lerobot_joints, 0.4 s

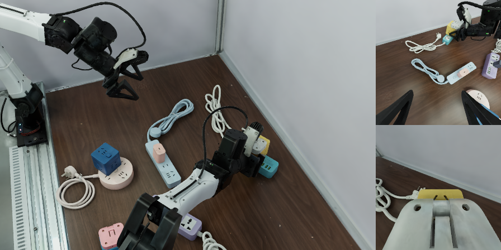R joints 34 158 133 -3 4 3, 609 -4 54, 77 43 -47, 49 -87 0, 68. L joints -29 73 61 -31 -3 -4, 331 228 208, 66 -30 -69, -40 -91 1, 87. Camera 185 -572 896, 24 64 -73, 94 -35 0
{"right_j1.pos": 34.0, "right_j2.pos": 157.9, "right_j3.pos": 133.5, "right_j4.pos": -3.4, "right_j5.pos": 4.0, "right_j6.pos": 2.6, "right_grip.pos": 72, "left_j1.pos": -29.0, "left_j2.pos": 73.5, "left_j3.pos": 60.9, "left_j4.pos": -31.3, "left_j5.pos": -3.4, "left_j6.pos": -3.8, "left_grip.pos": 93}

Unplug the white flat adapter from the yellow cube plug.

{"right_j1.pos": 33.9, "right_j2.pos": 157.6, "right_j3.pos": 132.7, "right_j4.pos": -2.4, "right_j5.pos": 4.0, "right_j6.pos": 2.5, "right_grip.pos": 67, "left_j1.pos": -29.0, "left_j2.pos": 73.5, "left_j3.pos": 60.9, "left_j4.pos": -31.3, "left_j5.pos": -3.4, "left_j6.pos": -3.8, "left_grip.pos": 94}
